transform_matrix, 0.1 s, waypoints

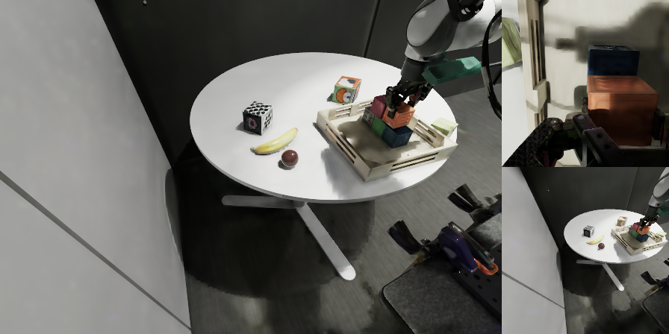R 526 -110 100, 0 0 -100, 15 99 0, 53. Camera 146 532 534, 65 -26 -71, -43 -90 -7
matrix: -0.988 0.153 0.000 0.526 0.153 0.988 -0.002 -0.110 0.000 -0.002 -1.000 0.100; gripper: 0.053

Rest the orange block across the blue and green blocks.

matrix: -0.984 0.178 -0.005 0.530 0.178 0.984 0.001 -0.110 0.005 0.000 -1.000 0.099; gripper: 0.013
